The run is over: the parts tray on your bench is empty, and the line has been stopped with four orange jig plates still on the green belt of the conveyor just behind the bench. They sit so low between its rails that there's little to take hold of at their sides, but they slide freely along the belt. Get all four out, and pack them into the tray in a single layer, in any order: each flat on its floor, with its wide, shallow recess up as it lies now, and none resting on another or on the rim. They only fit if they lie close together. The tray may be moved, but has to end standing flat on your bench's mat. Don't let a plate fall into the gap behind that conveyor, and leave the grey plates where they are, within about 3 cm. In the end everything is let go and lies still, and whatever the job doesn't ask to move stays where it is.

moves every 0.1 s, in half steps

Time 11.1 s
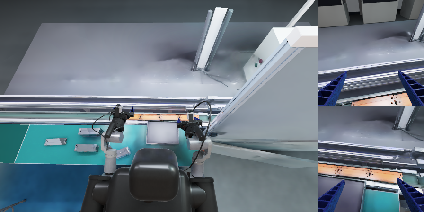C565 R544752348489560579599501514104e552745242 L434754374514529595599502485104e422746244

R490512503502484498460
R479524504504468498460
R486534503504466498473e581484474
R485534505504466498493e589478479
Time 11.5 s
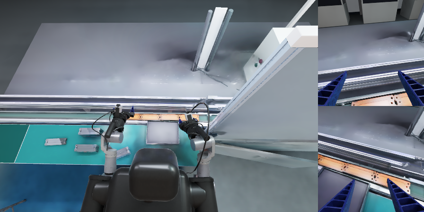C565 R539755349471557577594499535064e561744240 L434754374514529595599502485104e422746244

R480538502504462496500
R478534502504462496500
R482536502504464498500
R479532506504464498500
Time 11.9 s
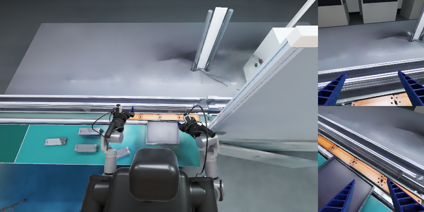C565 R534762349451554569580495560064e572740240 L434754374514529595599502485104e422746244

R479534506502464496500
R475532505503464494500
R473536505501464494500
R469536507499464492500
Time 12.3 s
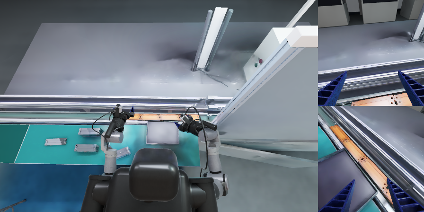C565 R529768350437555554560491579064e577736248 L434754374514529595599502485104e422746244

R467538507495464487500
R465538506495466485500e515470568
R463538506494468481500e511466571
R463540504490468477500
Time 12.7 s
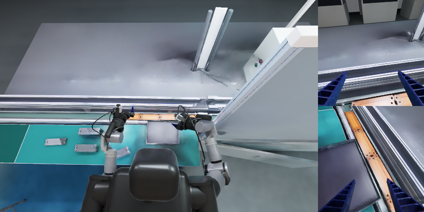C565 R521776351433565536538489592064e578731261 L434754374514529595599502485104e422746244

R457538504489470475500
R459538506489476473500
R455536503489478471500e470464575
R457534504487480471500e464458577
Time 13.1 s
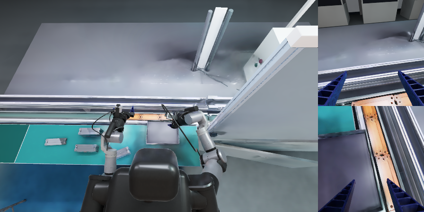C565 R513783352441578520521491597064e573726275 L434754374514529595599502485104e422746244

R479520504492488481500
R480518502494490483500
R482524502492488479500
R470518503492488481500
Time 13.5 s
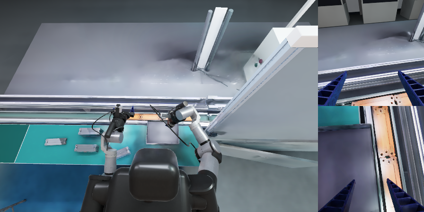C565 R508788353453588509510495599064e565720286 L434754374514529595599502485104e422746244

R488512503495494489500
R490510501497494492500e486476523
R492512499495494489500e483474526
R490510503497494488500
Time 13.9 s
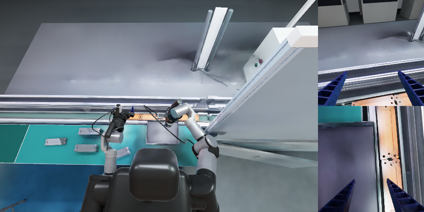C565 R505790353459591505505497600064e560716291 L434754374514529595599502485104e422746244

R490510501497496492500
R492508499497496494500
R494508501497496494500
R492508501497496492500
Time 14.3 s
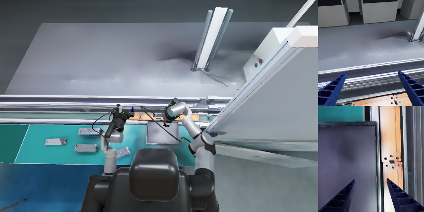C565 R503792353464593502502499600064e555714293 L434754374514529595599502485104e422746244

R494508501497496492500e480478516
R498504500e493484511
R506502503
hold
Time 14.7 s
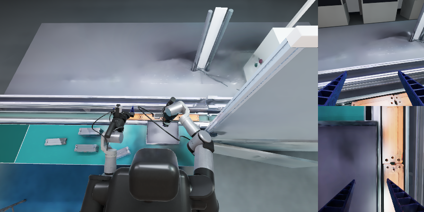C565 R503793353466594500501500600064e552712295 L434754374514529595599502485104e422746244

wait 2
R500520498
R498540498
R497550492
R499550490
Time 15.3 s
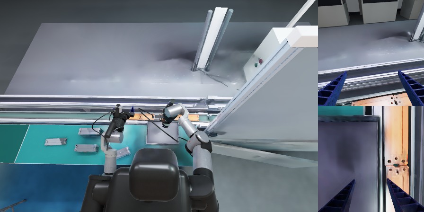C565 R502800353466594500501500600064e550714294 L434754374514529595599502485104e422746244

R501530474
R501512456
R499502448
R496502443e554510479
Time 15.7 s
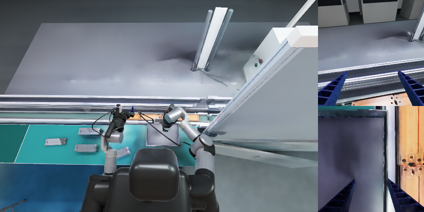C565 R502802345466594501502500600064e556718290 L434754374514529595599502485104e422746244

R495502449e548504483
R498504458
R496502463
R500502476
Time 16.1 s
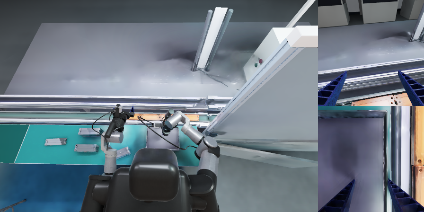C565 R502802338466594501501500600064e563719288 L434754374514529595599502485104e422746244

R500502480
R500502480
R500504478
R500504482
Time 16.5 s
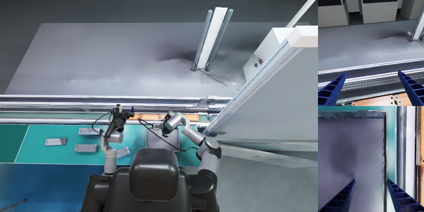C565 R502802335466594501501500600064e565720286 L434754374514529595599502485104e422746244

R500504482
R500502482
R502502482
R501504486
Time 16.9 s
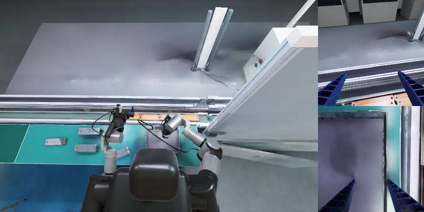C565 R502802333466594501501500600064e566720285 L434754374514529595599502485104e422746244

R501504490
R501504492
R501504492
R501504494
R501504494
R500502496
R500502496
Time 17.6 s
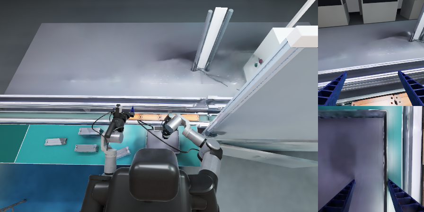C565 R502803332466594500501500600064e566720285 L434754374514529595599502485104e422746244

hold
hold
hold
hold
R501474508
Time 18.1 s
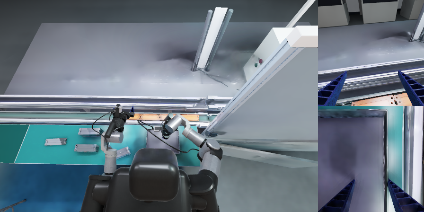C565 R502802331467594499501501600064e566720285 L434754374514529595599502485104e422746244

R500448518
R507440549506506501500
R517452566508510499500
R519470552506510499500
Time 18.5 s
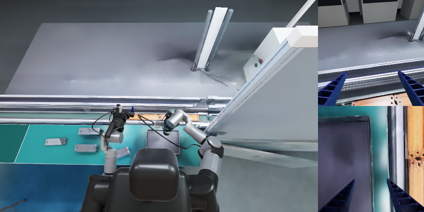C565 R504794337467594502504500600064e567716288 L434754374514529595599502485104e422746244

R518478556506510499500
R525482567508514497500
R525480571508514497500
R523494567508514497500
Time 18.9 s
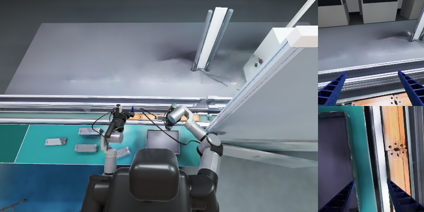C565 R510792350470595508513495599064e565713291 L434754374514529595599502485104e422746244

R525506569508514499500
R524510563508512499500
R516502542506508499500
R509504531504506498500
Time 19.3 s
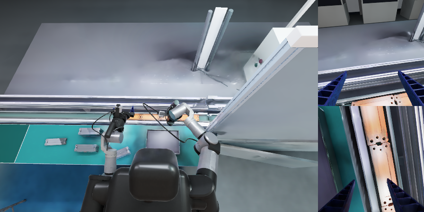C565 R514794359473595513519492598064e561712293 L434754374514529595599502485104e422746244

R509510533504506498500
R509510533504506498500
R509508527504504500500
R506504523504504500500
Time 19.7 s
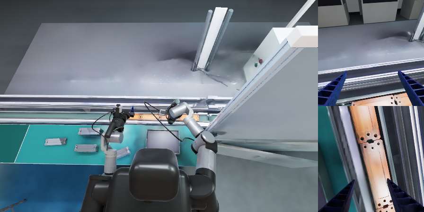C565 R516798363474595516522490597064e557712294 L434754374514529595599502485104e422746244

R504502521
R500500520
R502500516504504500500
R502500516
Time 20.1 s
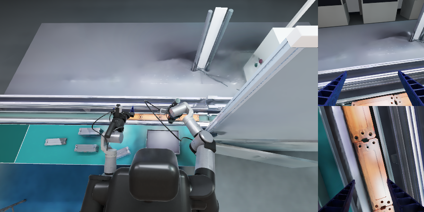C565 R517799365474595517524489596064e555712295 L434754374514529595599502485104e422746244

R503500514
R503500514
R499496514
R497494510
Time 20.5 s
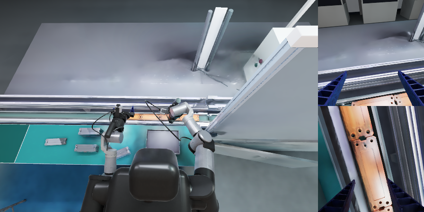C565 R517800366475595517524489596064e553711295 L434754374514529595599502485104e422746244

R495492510
R495492508
R495492508
R497492508
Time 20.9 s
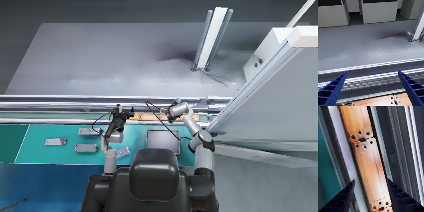C565 R517800366474595517524489596064e553711295 L434754374514529595599502485104e422746244

R501496506
R502496504
hold
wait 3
R500504502
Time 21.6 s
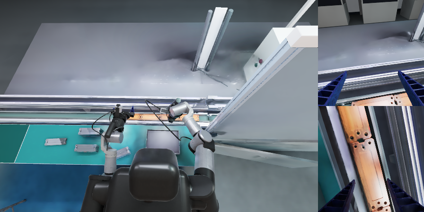C565 R517799367474595518524488596064e553711295 L434754374514529595599502485104e422746244

R500510502
R498512500
R498506500
R500508500
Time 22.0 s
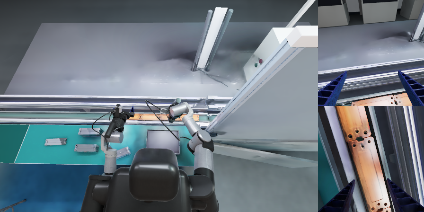C565 R517801367475595518524488596064e552711296 L434754374514529595599502485104e422746244

R498510502
R498512500
R498506500
R498506500
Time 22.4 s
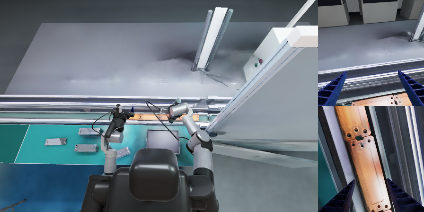C565 R518802368475595518524488596064e550711296 L434754374514529595599502485104e422746244

R498510502
R498512502
R498506500
R498504500
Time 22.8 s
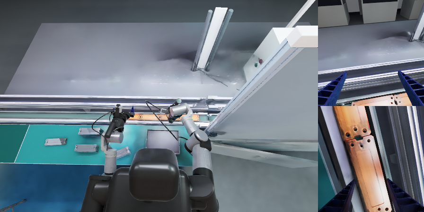C565 R517804368474595518524488596064e548711296 L434754374514529595599502485104e422746244

R498506500
R498508500
R498506500
R498506500e500494504
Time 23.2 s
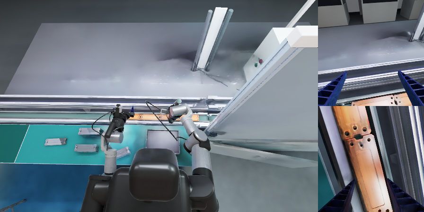C565 R517805368474595518525489596064e547711296 L434754374514529595599502485104e422746244

R498506500
R506508501
R502510498
R500500500
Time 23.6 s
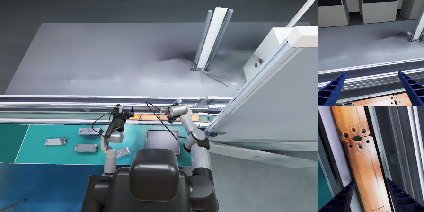C565 R517805369474595518525488596064e545710297 L434754374514529595599502485104e422746244

R500500500
hold
hold
hold
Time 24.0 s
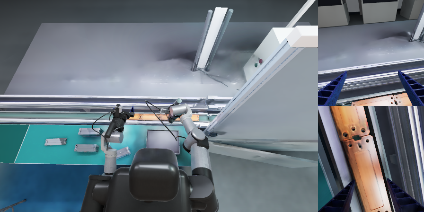C565 R517806369474595518525488596064e544710297 L434754374514529595599502485104e421746244

hold
R498502500500500500460 L512516497500516504460
R498502500500500500460 L527532495497532506460
R500502502502500500460e506502499 L525548493495536510474
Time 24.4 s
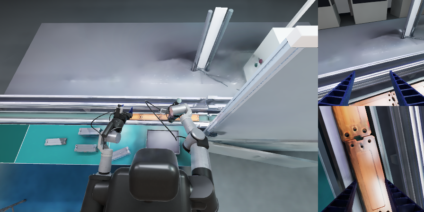C565 R517805368474595517524489596056e545709297 L437757373527530591595504470067e411743246

R502500500502500500460 L529548493495536510494
R500472496502502500460 L529544495495536510500
R501444492 L529544495497536510500e411438545
R500448478502512500490 L529546495497534510500e424434552
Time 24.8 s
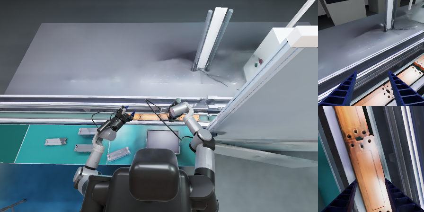C565 R518798367475595519529488595056e555709296 L444765372549534580584509446064e394733252

R498464462500528500490 L529550493493534513500
R499482450500532500490 L527542495493530513500
R497486451502532500490 L524534497495524512500
R501490450500532500490 L524534497493522511500
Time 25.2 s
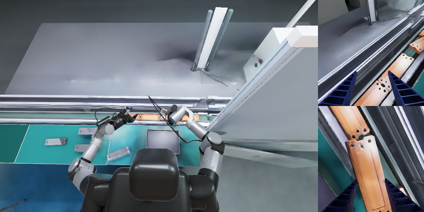C565 R518794358481595525553488584056e567710292 L450773370561542567569513429064e390726262

R501490452498534500490 L526532497491522513500
R501490454500536500490 L526530499492520515500
R501492454500534500490 L528530497492520515500
R503492452500534500490 L529532495490518517500
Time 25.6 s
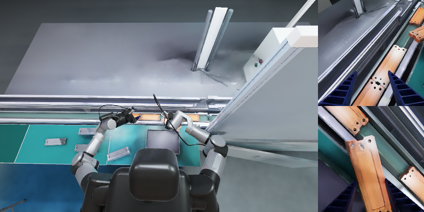C565 R519793348488595529573489567056e572713288 L455780369565553555557515419064e393725270

R503492454500536500490 L528530497490516517500
R501496456500536500490 L530528497490516519500
R501498456500536500490 L528528497490514521500
R499498454500536500490 L530526497490512521500
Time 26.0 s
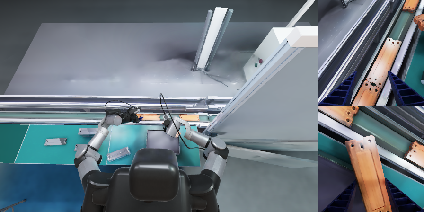C565 R520792339497595531589488544056e573716285 L461786369561565544546516412064e398722278

R501500454500536500490 L531528495490512521500
R501502456500536500490 L528526497490512521500
R503506456500536500490e490530479 L526526499490512523500
R501506456500536500490e490528479 L528524499492510523500
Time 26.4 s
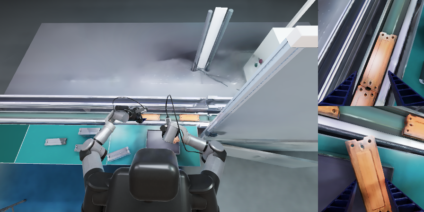C565 R521793330506595530598488517056e571721281 L467791368553578534536516408064e405719287

R501508452500538502490 L528524497492510523500
R500508458500534500490 L524524497490510521500e548476539
R502508462500528500490 L520520498492508517500e545476535
R501504472500522500490 L514514499494506516500
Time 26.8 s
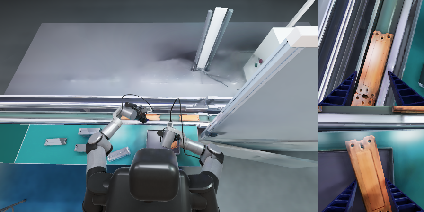C565 R521794322513595528599489494056e569725278 L472795367544586526528514405064e414715293

R502504484500512500490e505490511 L508510499495502508500
R499502490500510500490e507484515 L506506501497502506500
R505500490500510498490 L504510498497502508500
R501502486500510500490 L510508499497504508500
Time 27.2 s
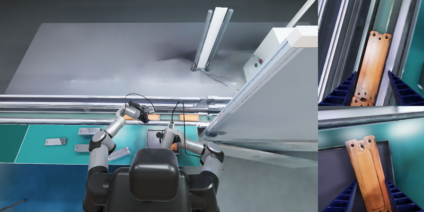C565 R521795319515595527598489485056e570724279 L474797367540589523525514404064e419714296

R501502486500510500490 L506508501497504508500
R501502488500510500490e503486512 L504506500497502506500
R499502490500508500490e504482517 L504506498497502506500
R503500492502506498490 L504506498497502506500
